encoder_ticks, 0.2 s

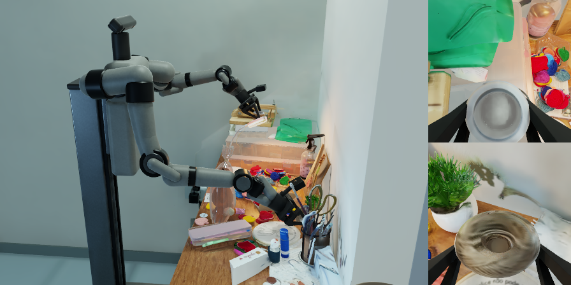R joints -7 12 -7 -83 7 30 -11, 616 -178 65, 78 22 -58, 27 -96 0, 71. L joints 14 67 32 -124 70 61 -2, 467 394 245, 65 -9 -75, -16 -99 -1, 48. Camera 452 -1473 794, -9 93 -34, 100 10 0
1971,2187,1965,1100,2131,2386,1918,71,2202,2813,2415,636,2839,2748,2020,48

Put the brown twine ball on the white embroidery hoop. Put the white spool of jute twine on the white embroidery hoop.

1972,2188,1965,1099,2132,2389,1919,65,2202,2813,2415,636,2839,2748,2019,43
